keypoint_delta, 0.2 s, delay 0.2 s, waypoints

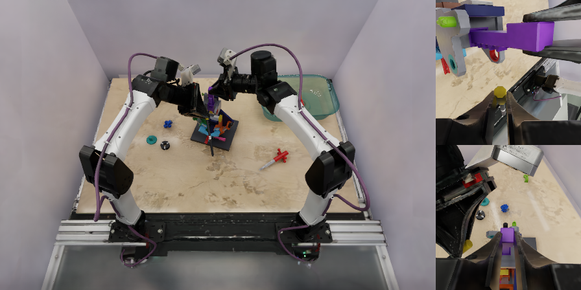R -17 628 562, -92 25 31, 31 -4 95, 16. L -41 683 498, 74 64 22, 67 -68 -30, 13. Camera 954, 0 87 48, 100 0 0

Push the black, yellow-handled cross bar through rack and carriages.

R500502503505501511494503481 L499501500493507504510490496
